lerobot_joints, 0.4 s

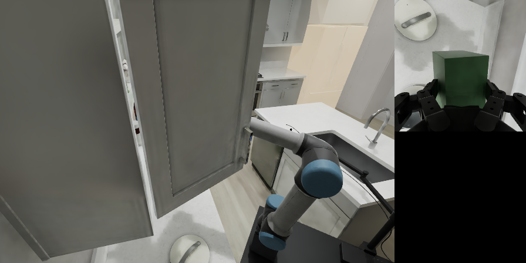R joints -176 -100 91 -100 -71 -133, 465 253 473, 29 36 -89, 56 69 46, 67. Camera 40 783 1070, 42 -74 -53, -87 -49 0
{"j1.pos": -175.5, "j2.pos": -100.3, "j3.pos": 90.7, "j4.pos": -100.1, "j5.pos": -70.6, "j6.pos": -132.8, "grip.pos": 79}

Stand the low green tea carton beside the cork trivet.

{"j1.pos": -178.6, "j2.pos": -102.0, "j3.pos": 110.3, "j4.pos": -115.1, "j5.pos": -69.1, "j6.pos": -140.2, "grip.pos": 33}
